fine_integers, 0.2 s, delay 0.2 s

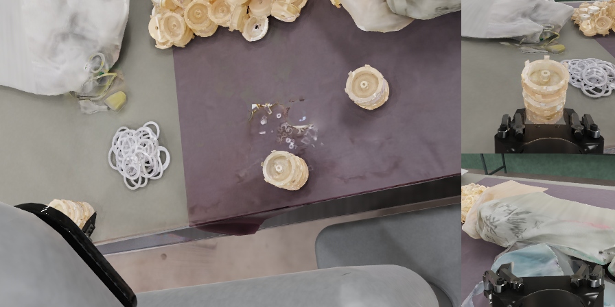R 293 -454 224, 75 29 -59, 35 -94 -2, 88. L 275 575 27, 81 -12 -57, -15 -99 1, 56. Camera 79 -221 848, 26 44 -86, -12 -87 -48
29330,-45395,22431,-26102,-4631,-13243,8773,27514,57479,2729,27175,-1971,14118,5634

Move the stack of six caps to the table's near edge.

29330,-45395,22431,-26102,-4631,-13243,8780,27093,58594,1954,27189,-1935,14098,5300
